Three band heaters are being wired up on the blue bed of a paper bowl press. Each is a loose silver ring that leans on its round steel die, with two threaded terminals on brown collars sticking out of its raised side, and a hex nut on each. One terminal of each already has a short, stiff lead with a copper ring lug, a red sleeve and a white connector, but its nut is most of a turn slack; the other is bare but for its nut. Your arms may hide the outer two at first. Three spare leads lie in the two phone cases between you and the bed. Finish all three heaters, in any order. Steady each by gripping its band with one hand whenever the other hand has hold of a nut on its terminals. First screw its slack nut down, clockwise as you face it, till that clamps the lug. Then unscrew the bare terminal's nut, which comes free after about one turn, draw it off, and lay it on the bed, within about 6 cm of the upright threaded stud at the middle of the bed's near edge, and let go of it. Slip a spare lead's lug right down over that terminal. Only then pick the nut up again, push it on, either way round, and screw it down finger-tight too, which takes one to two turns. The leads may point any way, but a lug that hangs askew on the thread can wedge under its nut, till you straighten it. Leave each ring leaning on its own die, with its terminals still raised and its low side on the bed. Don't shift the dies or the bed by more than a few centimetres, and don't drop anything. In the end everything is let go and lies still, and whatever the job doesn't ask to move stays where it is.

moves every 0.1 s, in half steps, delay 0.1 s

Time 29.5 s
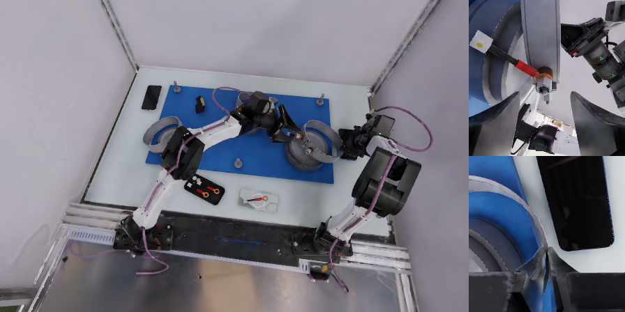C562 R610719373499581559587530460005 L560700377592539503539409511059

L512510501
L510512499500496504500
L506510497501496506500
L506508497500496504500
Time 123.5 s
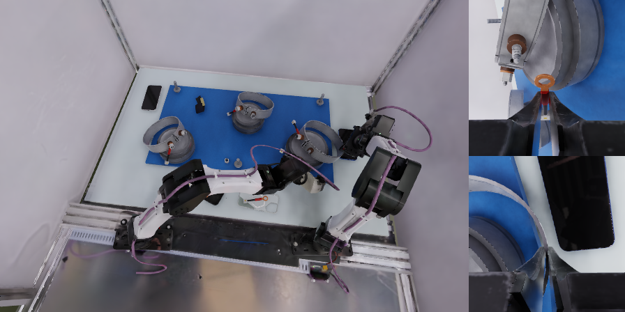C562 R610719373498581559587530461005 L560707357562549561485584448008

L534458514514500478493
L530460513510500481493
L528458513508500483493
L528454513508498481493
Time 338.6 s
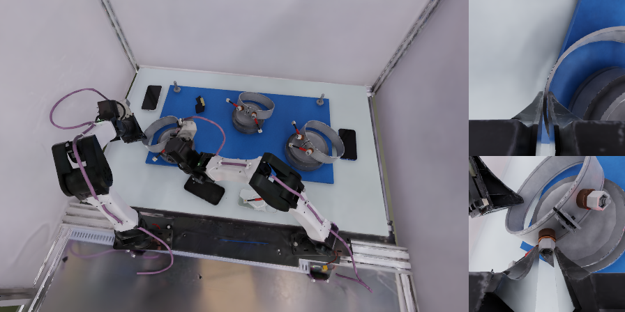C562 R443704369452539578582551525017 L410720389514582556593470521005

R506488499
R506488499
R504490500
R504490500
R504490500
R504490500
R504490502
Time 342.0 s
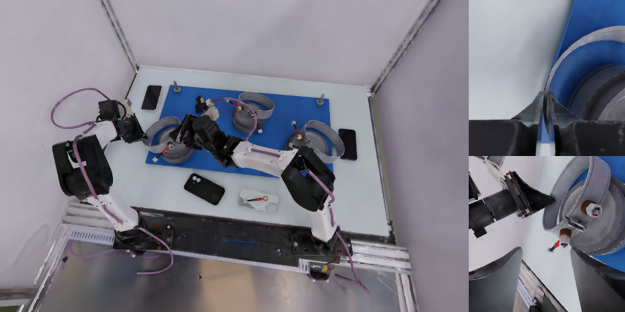C562 R455686371432538563558581514058 L411719389515581556594470518005

R503556490433476532500
R501566494431476532500
R498578500431476530500
R493592507429474527500
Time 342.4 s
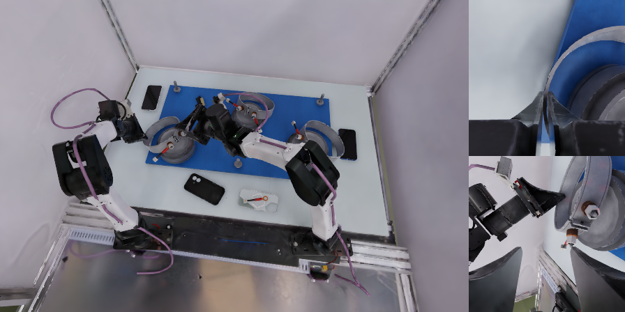C562 R459684376424538553543590498058 L411720389515582556593470519005

R487602512426474525500
R487600510424474525500
R489596505424474523500
R487584490438476518500
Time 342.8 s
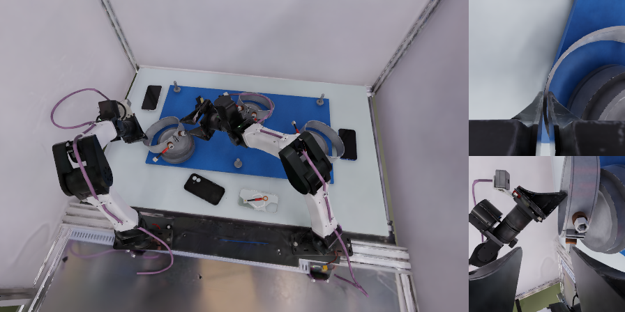C562 R460690384417538541532592478058 L411720389515582556593470519005

R484584486443480513500
R484586482447484508500
R482588486449486508500
R484590482454486503500
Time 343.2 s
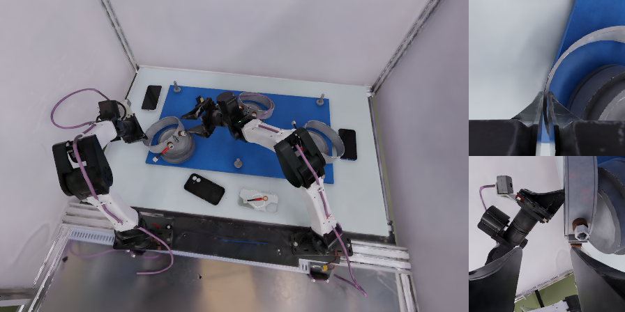C562 R458691387414537535526591468058 L411720389515582556593470519005

R483592476460486501500
R483584472466486498500
R480580470469486498500
R476580471471486497500
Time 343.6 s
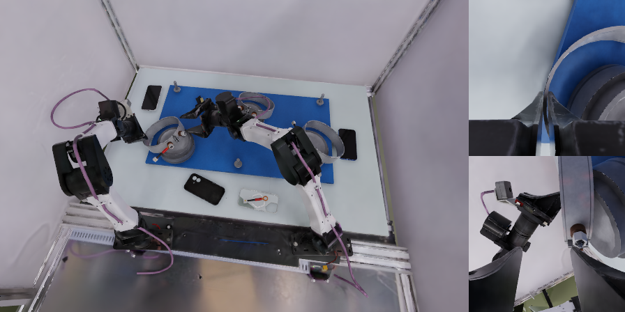C562 R457693388413537534524590463058 L411720389515582556593470519005

R474584469471486497500
R474590471469486496500
R478590470469486496500
R482586468471486495500
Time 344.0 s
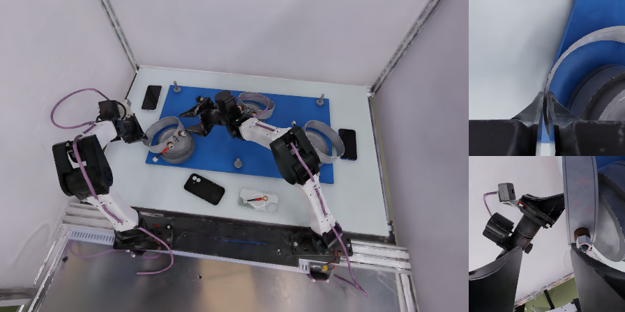C562 R456693389413536534523590463058 L411720389515582556593470519005

R484586466471486495500
R486584463471486495500
R486584463471486495500
R486584463471486495500
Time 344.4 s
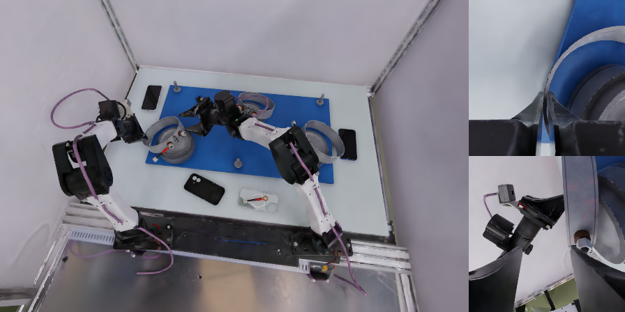C562 R456695389413537533523589461058 L411720389515582556593470519005

R488580465473486495500
R490562471479488496500
R494562470483488494500
R496560470485490492500 L504500498
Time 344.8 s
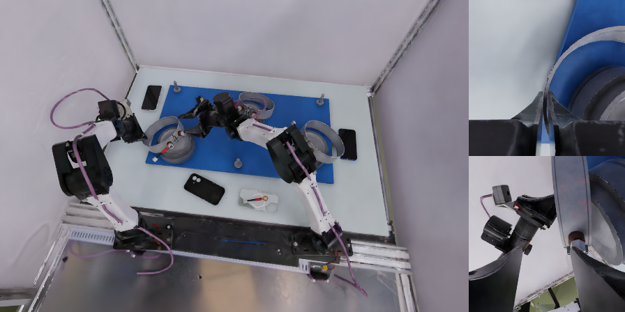C562 R455696389411536530521588458058 L410719389514581556593470519005

R498558470487490490500 L504500498
R498558470486492488500 L504500498
R498558470486492488500 L504502498
R498558470486492488500 L504502498
R498558470486492488500 L504502498
R499558472487492490500 L504502498
R499558472486492488500 L504500498
R499558472486492488500 L504502498
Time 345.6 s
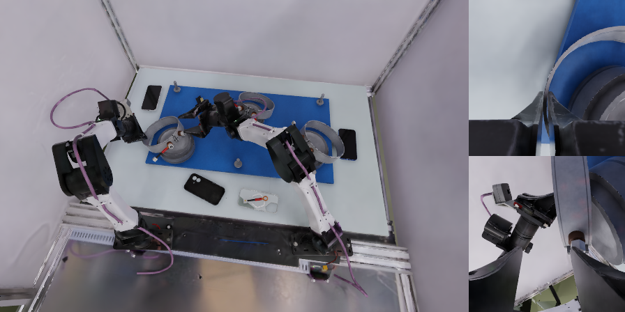C562 R455696389411535529521588458058 L410719389514581556593470519005

R499556472486492488500
R499556472488494487500
R500500500500500500500
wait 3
R506498497
R514496498
R524492495
R533490492
R543490487
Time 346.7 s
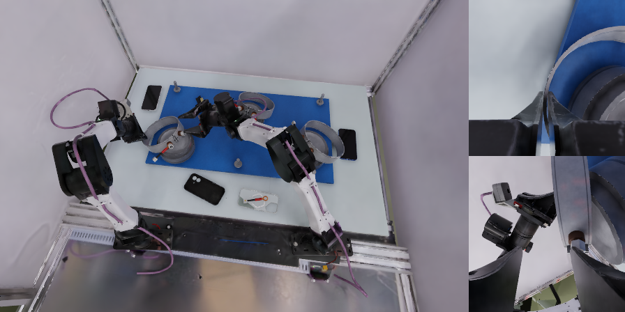C562 R455696389410534529520589458058 L410719389514581556593470519005

R550490484
R539500475495498495500
R527510475495496493500
R517484492
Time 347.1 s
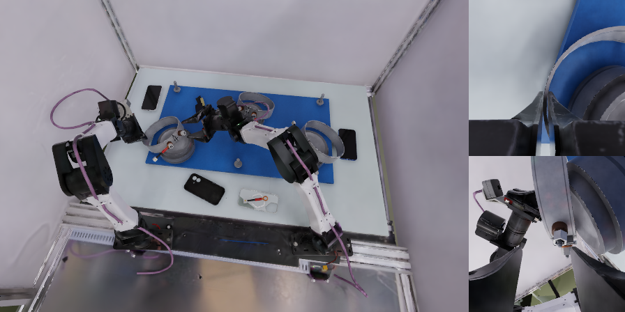C562 R459703383412541523526583451058 L410720389514582556593470520005

R509460507512500503500
R510458513514502502500
R507462511512502503500
R505464511512502503500
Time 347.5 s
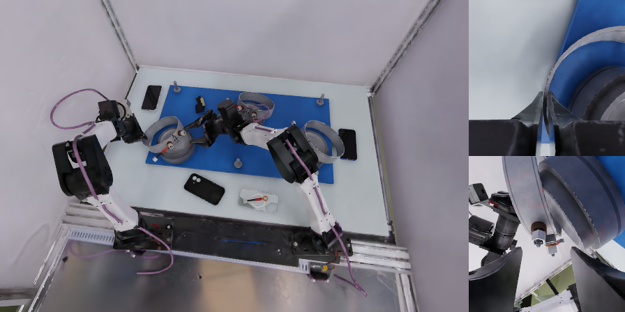C562 R459705382412544521528581449058 L410720389514582556593470520005

R503464512512502503500
R504468514512502503500
R504466518513502505500
R505462522515502506500
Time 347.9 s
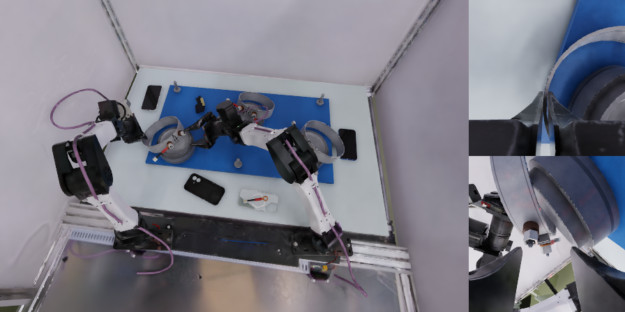C562 R459707380413546519531580448058 L410720389514582556593470520005

R505460524515504506500
R505456524517504506500
R505454526517504508500
R505454526517504508500
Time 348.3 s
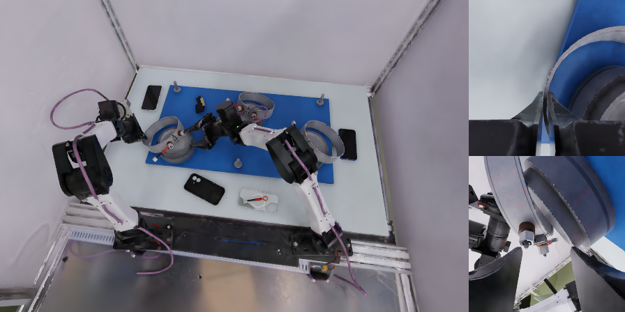C562 R459707380413546518531579448058 L410720389514582556593470520005

R503454524517504508500
R500454520515504508500
R500456518513504507500
R502462516511504505500
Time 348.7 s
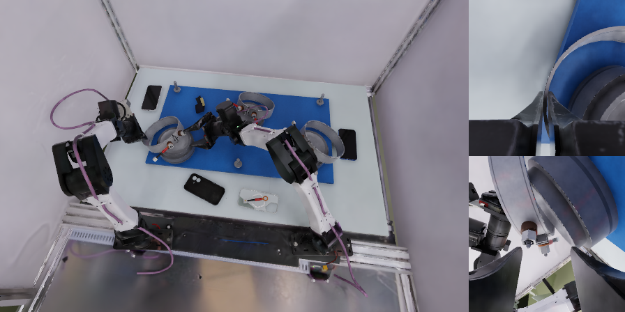C562 R459706381413545519531581450058 L410720389514582556593470520005

R502464514509504505500
R503468512508504503500
R503472510506502503500
R503482508
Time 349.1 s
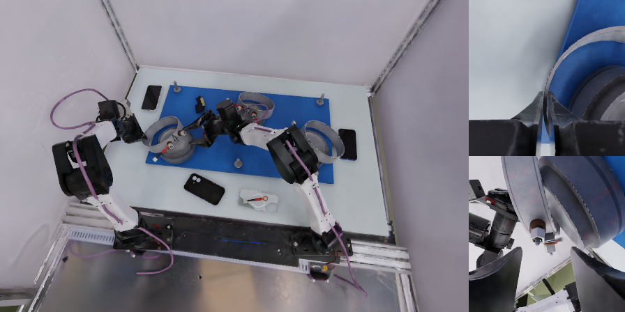C562 R459703382412542522529584453058 L410720389514582556593470520005

R502494504
R502508500
R502512496
R500512496
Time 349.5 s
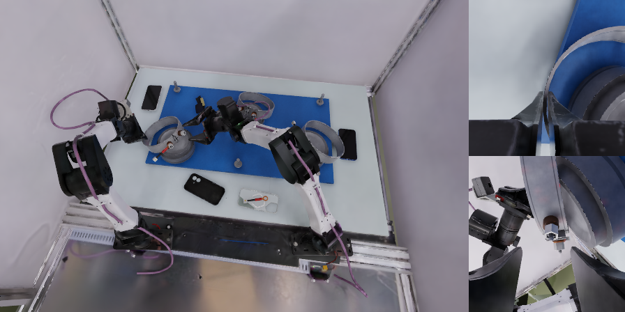C562 R459701383412541523528585455058 L410720389514582556593470520005

R500512496
R500512496
R502512496
R502512496
R500512496
R502512496
R502510498
R504510500
R504508502498502498500
R504508502
R504508502
R504508502
R504508502
R504508502
R504508502
R504508500
R502508500
R502506500
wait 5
R492506499
R486510502496500502500
R484510502
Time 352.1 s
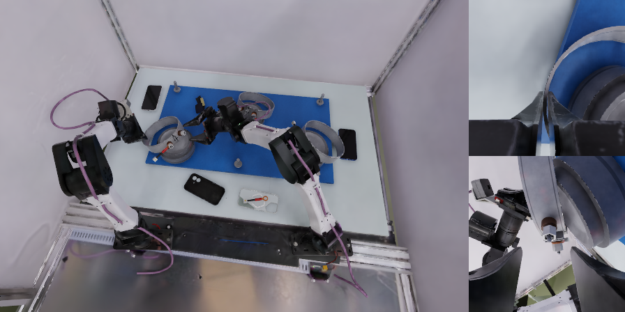C562 R459701383412542524528584454058 L410720389514582556593470520005

R480514502
R476518505
R472520505
R469516508
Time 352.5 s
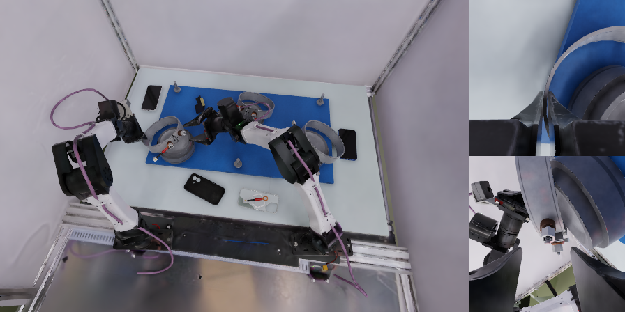C562 R459703384413543523527583452058 L410720389514582556593470520005

R467510508
R471502508
R474500503
R476502499
